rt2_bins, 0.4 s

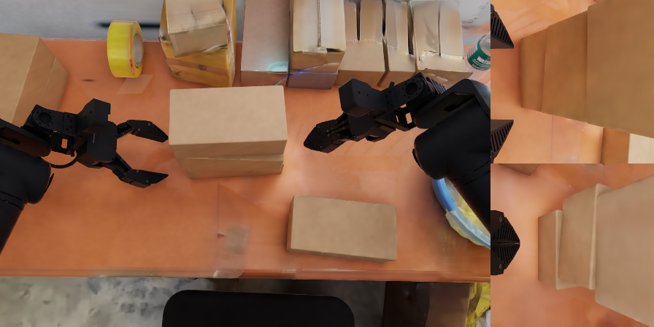R 456 -83 65, -6 58 -82, 99 11 0, 0. L 412 230 48, 8 -74 -66, -99 -11 0, 80. Camera 153 44 801, 32 2 -95, 5 -100 0

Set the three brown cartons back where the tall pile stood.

0 132 132 125 128 128 128 255 136 129 128 127 129 129 67
